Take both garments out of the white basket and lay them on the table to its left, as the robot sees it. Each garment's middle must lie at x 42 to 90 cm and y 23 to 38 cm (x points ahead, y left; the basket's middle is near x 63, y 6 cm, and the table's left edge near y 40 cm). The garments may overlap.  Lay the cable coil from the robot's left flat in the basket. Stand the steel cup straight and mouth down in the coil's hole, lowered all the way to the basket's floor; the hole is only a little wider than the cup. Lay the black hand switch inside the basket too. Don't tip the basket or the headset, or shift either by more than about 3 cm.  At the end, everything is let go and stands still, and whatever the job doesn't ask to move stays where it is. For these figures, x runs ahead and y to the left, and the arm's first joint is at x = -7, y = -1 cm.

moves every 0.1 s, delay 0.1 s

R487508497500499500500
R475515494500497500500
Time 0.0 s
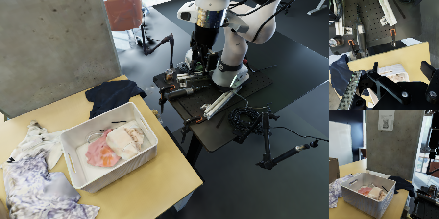C554 R528604374502600503530502405088e615516450

R463523491500496500500
R466520494500496500500
R462521494500496500500
R459520492500495500500
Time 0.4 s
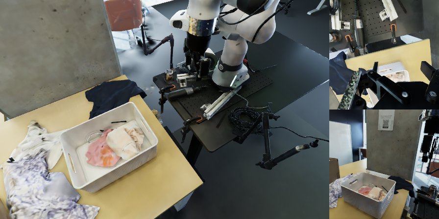C554 R522610372502600502531501405088e610514446

R454521490500494500500
R462516492501495500500
R460517491501495500500
R458519491500495500500
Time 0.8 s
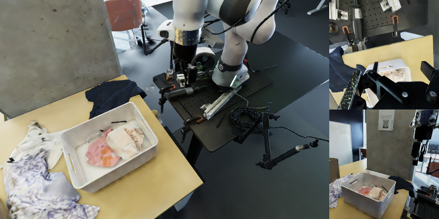C554 R512616370502600502534501406088e600511440

R454521490500494501500
R462517492500495500500
R460519492500495500500
R458520491500495500500
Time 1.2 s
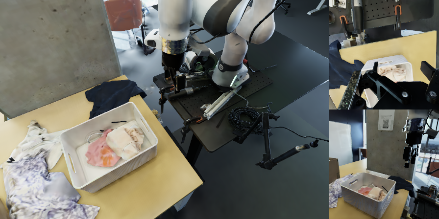C554 R503622368501600501538501407088e589509434

R453522490500494501500
R461518492500495501500
R460519491500495500500
R458520491500494500500
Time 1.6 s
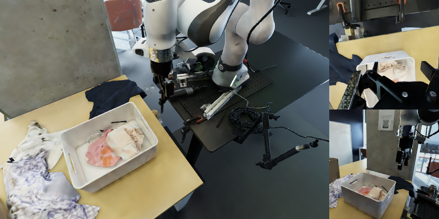C554 R493628365501600501540500409088e579510429

R453522490500494501500
R461518492500495501500
R459521492501495501500
R457522491500494501500
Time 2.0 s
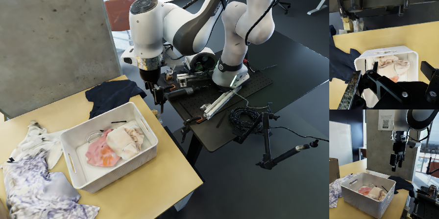C554 R483633363501600500544500410088e568512425

R453523490500494501500
R461519492500495500500
R459521492500495500500
R457523491500494501500
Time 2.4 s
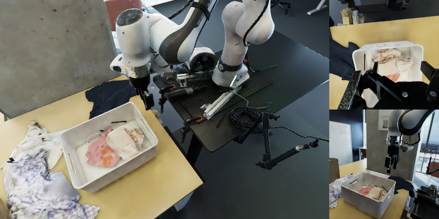C554 R474639361501600500547500412088e558516421

R453525490500494501500
R462521492500495501500
R462525491500495501500
R462529490500495501500
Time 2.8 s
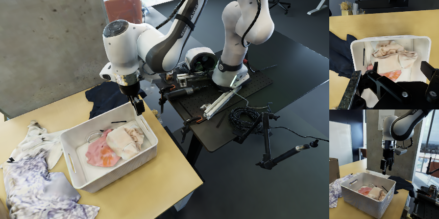C554 R464646359501600500550499413088e549521417

R462531490500495501500
R467527491500496501500
R471527492500497501500
R475524493500497502500
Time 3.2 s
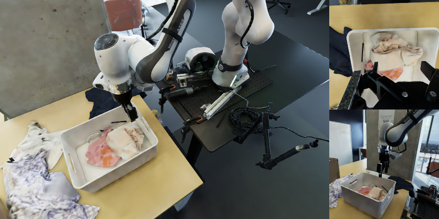C554 R457654356501600500552499414088e541527413

R478521494501497502500
R480518496
R482515496
R484512497
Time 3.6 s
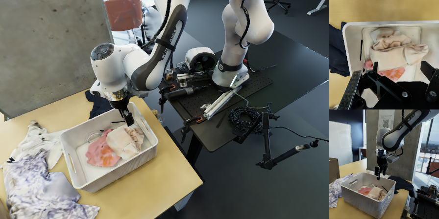C554 R453660354501600500552499415088e536531411

R486510497
R487509497
R487509498
R487509498
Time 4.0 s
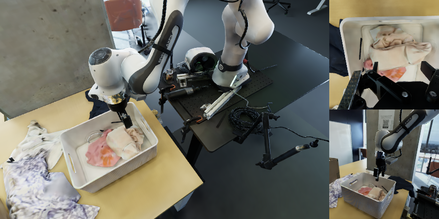C554 R451663353501600500552499415088e533534410

R489507499
R490505499
R492503499
R492501500
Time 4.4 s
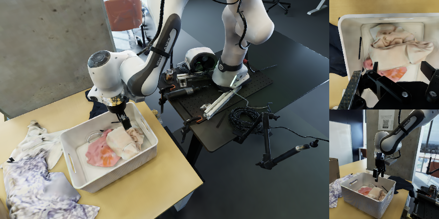C554 R450665353501600500552499415088e532535409

R493501500
R493500500
R495501500
R496501500
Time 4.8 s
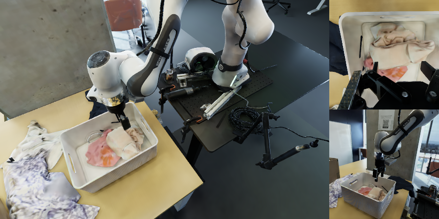C554 R449665353500600500553500415088e531536409

R498501500
hold
hold
hold
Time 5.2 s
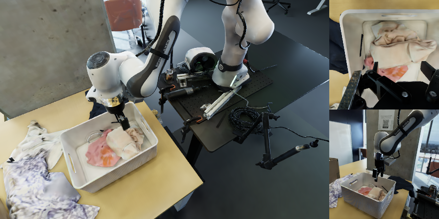C554 R448665353500600501554501416088e531536409

hold
R499514500499501500489
R496529501499502500489
R496538501500502499491
R495546501500503499489
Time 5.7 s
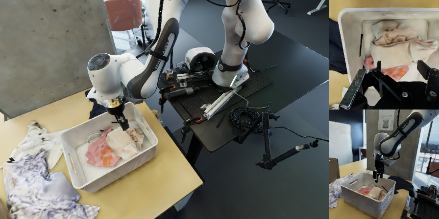C554 R447669353499600500554500416077e530538408

R493549499500503500489
R492545498500503500489
R492545497500503500491
R492543497500503500494
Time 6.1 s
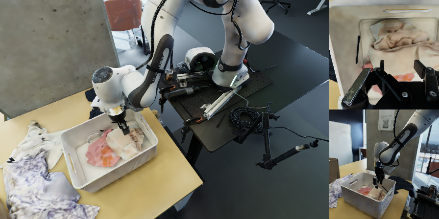C554 R446683354500600500553500415065e525546406

R493534497500503500500
R495531497
R496527497
R497524497
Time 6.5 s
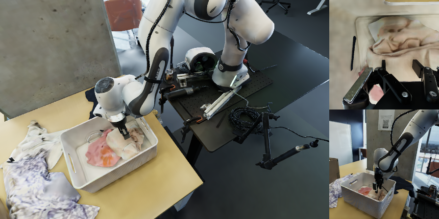C554 R445694354501600500553500415060e521553404

R498517498
R498514498
R498512499
R498511499
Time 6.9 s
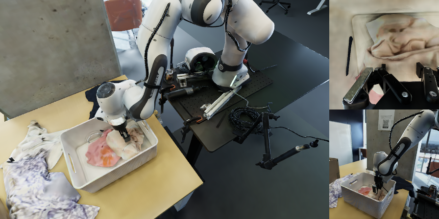C554 R445699354501600500553500415060e519557403

R499511499
R499511499
R499511499
R499510499
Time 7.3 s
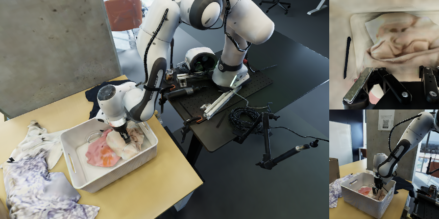C554 R445702354500600500553500415060e518560402

R499508499
R499505499
R500502499
hold
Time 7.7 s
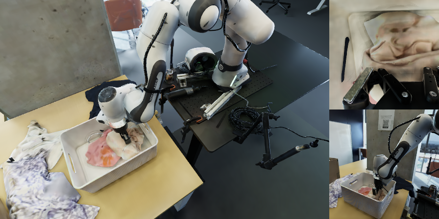C554 R445705354500600500553500415060e518561402

hold
hold
hold
hold
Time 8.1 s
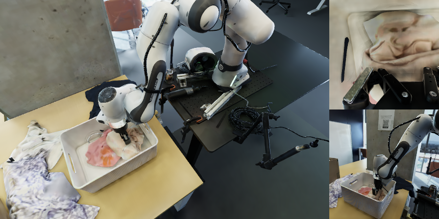C554 R444705353500600500552500414060e518561402

hold
R500500500500500500460
R500500500500500500460
R500500500500500500460
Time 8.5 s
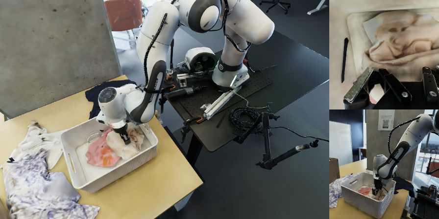C554 R444705353500600500551500414052e518561402

R500501501500500500460
R501501502500500500462
R501501502500500500472
R502501501500500500480
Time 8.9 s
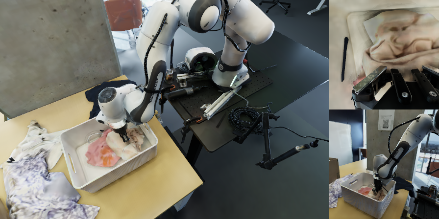C554 R444704353500600500551500414015e518561401

R503501499500500500490
R503501499500500500491
R503500499500500500491
R503500499500500500491
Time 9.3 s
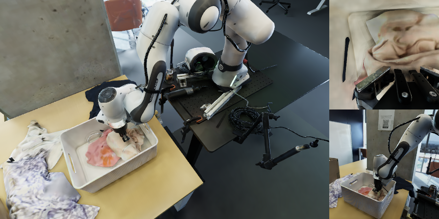C554 R444705354500600500551501414009e518562401

R502500499
R502500499
hold
hold
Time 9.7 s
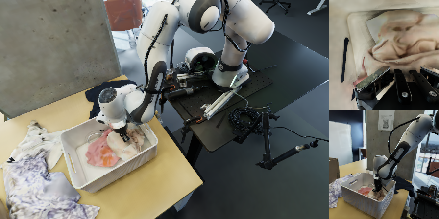C554 R444705353499600500551501414009e518561401

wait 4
R501475501
R501452501
R501429501
R502412502
R504428504
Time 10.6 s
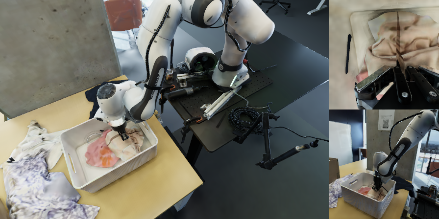C554 R443696352498600500551501414009e520556402

R506426506501495499491
R507426507501490500491
R507420507501484501491
R505412507502480502491
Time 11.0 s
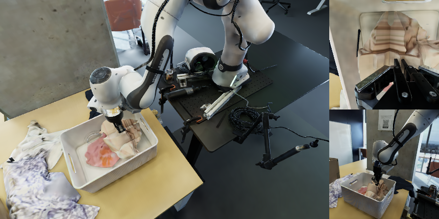C554 R443676351496600500554502416009e527544405

R505408509502477503491
R505430510502482502491
R505431511502482502491
R507432504502479503491
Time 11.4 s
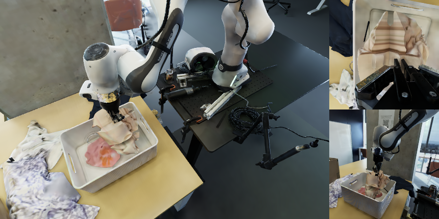C554 R443655351492600500567506426009e535533410

R508427496502475504491
R512435484503475504491
R516446476503477504491
R518459471503479504491
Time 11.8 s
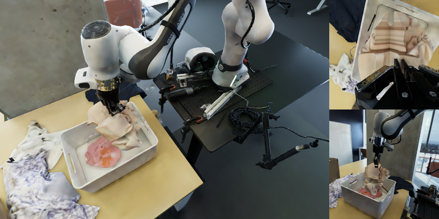C554 R445638347487599499580511441009e541526412

R518474467503480503491
R517483464503481503491
R516488462503482503491
R509489471502486502491
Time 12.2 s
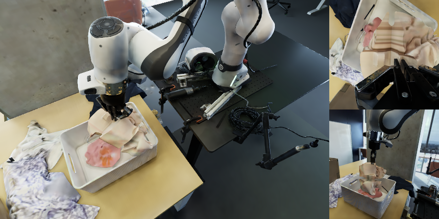C554 R452632335483598499588515456009e545524411

R506490469501487503491
R504491465501486503491
R504491458501485504491
R500492463500487503491
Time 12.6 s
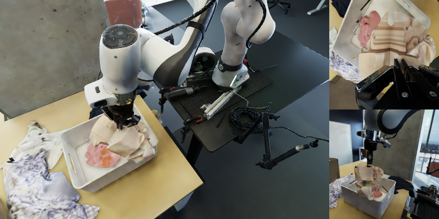C554 R458631326480598499592518466009e547525409

R500492460500487503491
R500493458500486503491
R501492453500485504491
R498493460500487503491
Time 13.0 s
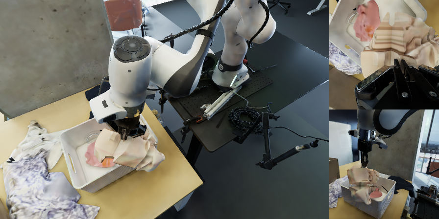C554 R462631316478598497595521477009e547526405

R499493458500487503491
R499493456500486504491
R501493452501485504491
R499493460500487503491
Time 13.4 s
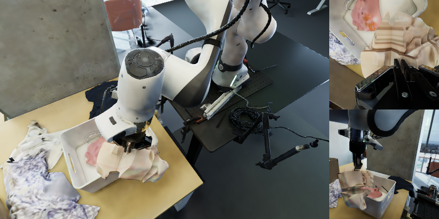C554 R466632305475597495596524488009e546529401

R498499459501486503491
R497505460501484504491
R497510456501482505491
R495521459501481505491
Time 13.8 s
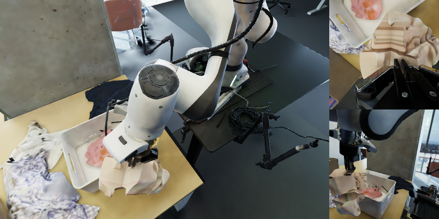C554 R470634294473596493596527500009e545533396

R491530464501481505491
R487536470501481505491
R484525479500486504491
R481526484500487504491
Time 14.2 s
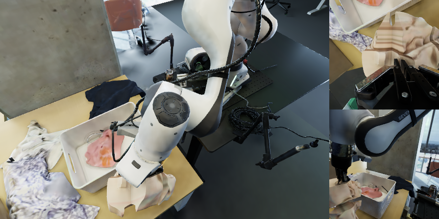C554 R473644285471595489594531516009e543539391

R479527488500486504491
R478532489500485505491
R480526491500488504491
R479529491500488504491
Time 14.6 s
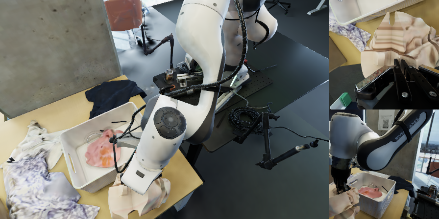C554 R472655283470594486591533527009e539544388

R479531491501487505491
R478534490501485506491
R479527490500488505491
R476529488500489505491
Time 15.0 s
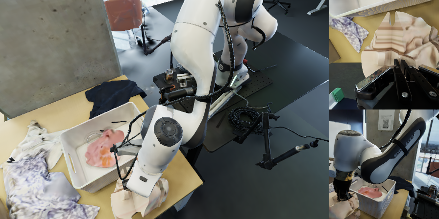C554 R471667283469594484586535537009e536550385

R472530486500489505491
R470530484500488505491
R465531480500491505491
R460531478500494504491
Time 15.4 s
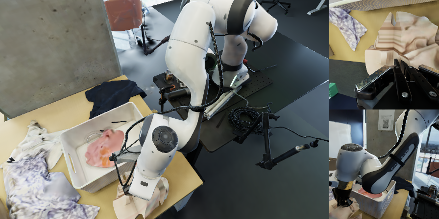C554 R468678281469593481582536545009e533559383

R454530475500496504491
R452529473499497503491
R459521478500498503491
R464520482
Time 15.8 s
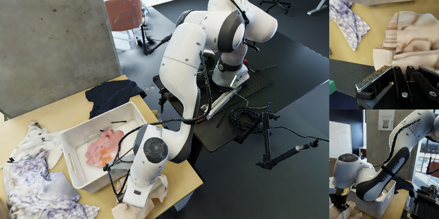C554 R461687277468592479579538548009e530571380

R470519485
R474518487
R479517491
R483517494
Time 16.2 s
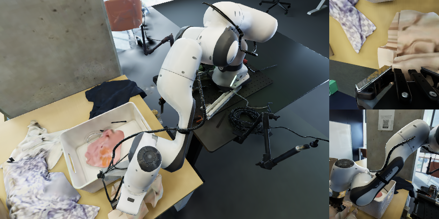C554 R455693273466592479578540548009e530583378

R485514496
R486511498
R488509499
R489508500
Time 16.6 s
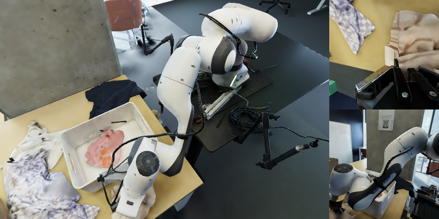C554 R454698271466591479578540548009e530590377

R489508500
R489508500
R489504500
R489501501
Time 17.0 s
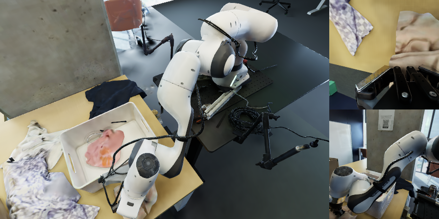C554 R454701271466592479578540548009e530593376

R489499501
R489497501
R490497502
R490497502
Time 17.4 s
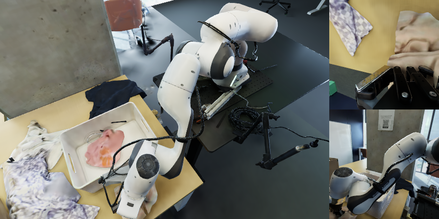C554 R454702271466592479578540548009e531595376

R490496501
R492497500
R494497499
R497499499
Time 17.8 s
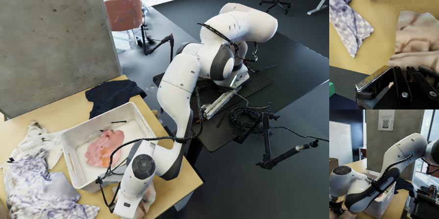C554 R452701272467592480578539549009e531596376

hold
hold
hold
hold
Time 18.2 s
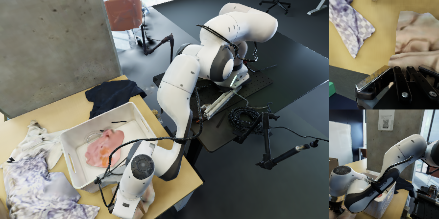C554 R451701271467592480578539549009e531597376

hold
R501499501500500500532
R501499501500500500532
R501499501500500500530
R500499501500500500521
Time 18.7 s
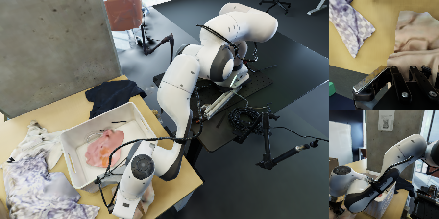C554 R451701271467592480578539549024e531597376

R500499501500500500512
hold
hold
hold
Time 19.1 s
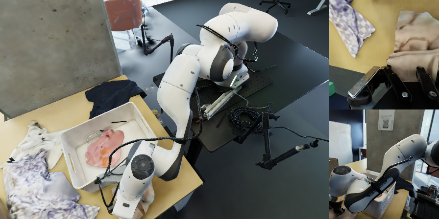C554 R451701271467592480578539549040e531597376

hold
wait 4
R504477504501500499500
R507453507501499498500
R509431511502499497500
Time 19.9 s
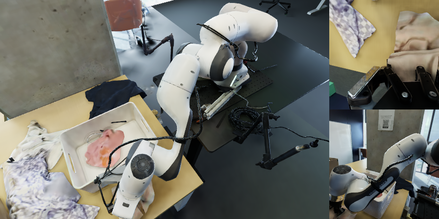C554 R451699271467592479578539549040e530594377

R511418515503499496500
R510419528505498495500
R509425539506498494500
R504449550506498494500
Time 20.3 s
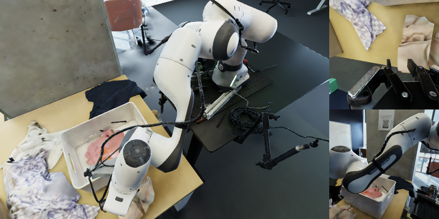C554 R451676272469593479578538550040e528576380

R498470556506498494500
R494487559505498495500
R496498545504499496500
R495501541502499496500
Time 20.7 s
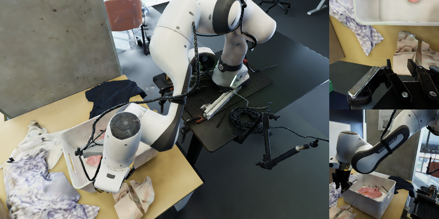C554 R449665286473595483579532552040e527560389

R493500538501499496500
R489498540500498497500
R489497532
R487496533500499498500
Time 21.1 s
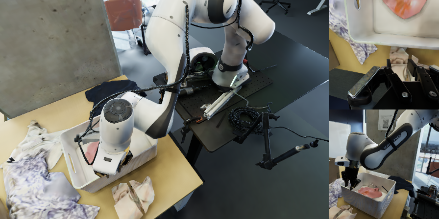C554 R446666299476596485579528554040e525555395

R487496534
R485496538500499497500
R487496530
R486496532499499498505
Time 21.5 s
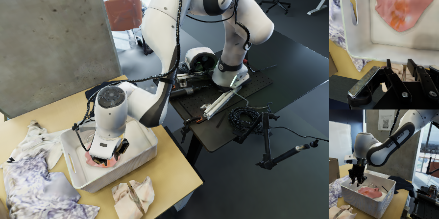C554 R442666310478597487579526555040e523552401

R485496533499499498505
R484496537499499498505
R486496529
R484498530499499498500
